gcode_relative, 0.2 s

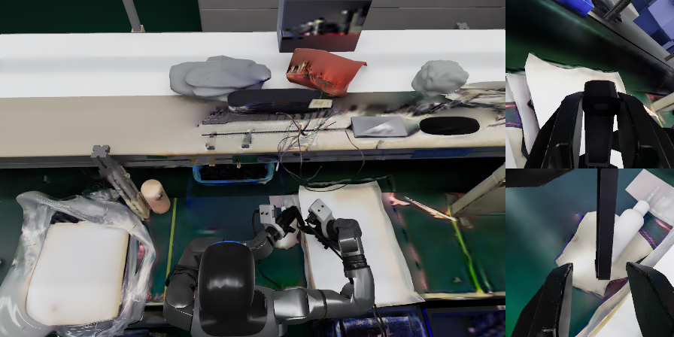R 258 -225 142, 38 62 -69, 73 -66 -19, 33. L 291 -183 178, 74 -65 -19, -36 -62 70, 20. Camera -96 -29 1101, 51 -3 -86, -4 -100 1

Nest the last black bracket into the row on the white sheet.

T1 G91 G1 X0.0 Y0.0 Z0.0 A0.0 B0.0 C0.0 S32.8
T2 G91 G1 X0.0 Y0.0 Z0.0 A0.0 B0.0 C0.0 S0.0
